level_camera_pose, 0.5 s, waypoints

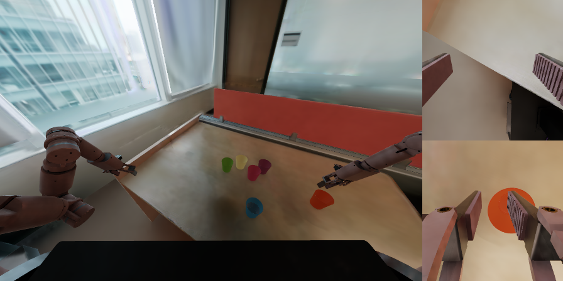R 556 528 328, -13 97 19, 99 14 -4, 29. L -435 514 383, 2 96 29, 100 -2 1, 81. Base. Camera 675, 0 61 79, 100 0 0
R639632332487597519599514496029 L391628346502596529600498501081 B500500500

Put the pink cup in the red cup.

R600639357490598518598513486030
